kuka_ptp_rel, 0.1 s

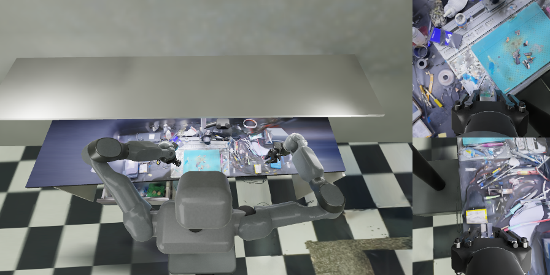R joints 78 12 -128 88 28 -3 -70, 408 -444 80, 2 27 -96, 100 -7 0, 27. L joints -70 -63 124 -116 -138 30 -17, 396 144 84, 13 -10 -99, -57 -82 1, 33. Camera -81 -47 1355, 47 0 -88, -1 -100 -1

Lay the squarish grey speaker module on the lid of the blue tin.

R: PTP_REL {A1 -0.39, A2 -0.40, A3 -0.24, A4 -2.69, A5 0.51, A6 0.97, A7 -0.27}
R: GRIP(16.6)
L: PTP_REL {A1 1.87, A2 -3.58, A3 -2.45, A4 1.18, A5 -3.63, A6 -1.35, A7 -2.02}
L: GRIP(33.1)
